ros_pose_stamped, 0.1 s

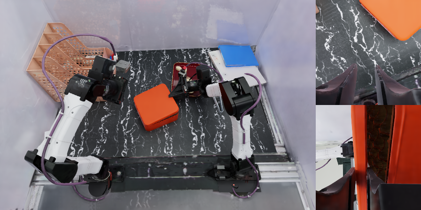R 363 -21 94, -6 99 -15, 5 -14 -99, 14. L 247 197 268, 53 -23 -82, -40 -91 0, 26. Camera -195 21 954, 51 2 -86, -1 -100 -3
right_pose: {position: {x: 0.3632, y: -0.0211, z: 0.0939}, orientation: {x: -0.756, y: -0.040, z: 0.005, w: 0.654}}
right_gripper: {position: 0.0139}
left_pose: {position: {x: 0.2468, y: 0.1972, z: 0.2682}, orientation: {x: 0.933, y: -0.198, z: 0.295, w: 0.060}}
left_gripper: {position: 0.0260}

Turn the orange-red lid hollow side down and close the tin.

right_pose: {position: {x: 0.3640, y: -0.0217, z: 0.0910}, orientation: {x: -0.758, y: -0.037, z: 0.003, w: 0.651}}
right_gripper: {position: 0.0000}
left_pose: {position: {x: 0.2468, y: 0.1972, z: 0.2682}, orientation: {x: 0.933, y: -0.198, z: 0.294, w: 0.060}}
